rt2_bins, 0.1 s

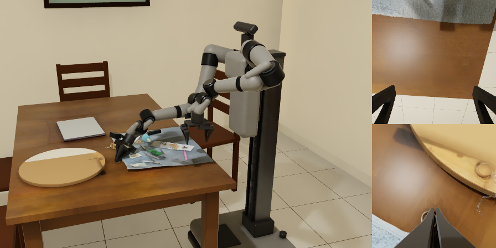R 635 -39 7, 61 32 -72, 47 -88 1, 2. L 313 181 144, 2 0 -100, -100 -1 -2, 89. Camera 916 1697 819, -32 -88 -34, -94 34 0

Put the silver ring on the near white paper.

0 127 129 133 128 128 128 255 128 128 128 128 128 128 3
